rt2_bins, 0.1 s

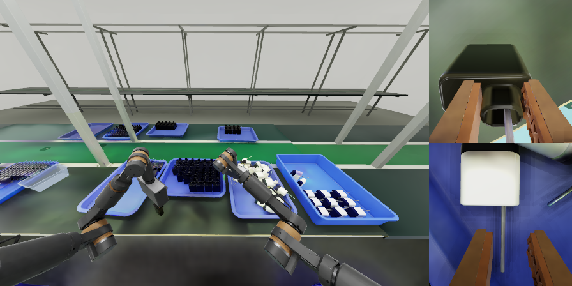R 588 -128 56, 33 -22 -92, -57 -82 0, 16. L 416 259 82, -3 2 -100, -58 -82 0, 17. Base. Camera 96 0 613, 85 0 -53, 1 -100 0

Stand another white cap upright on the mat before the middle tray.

0 129 128 124 128 128 128 198 128 128 127 128 126 128 199 128 128 128
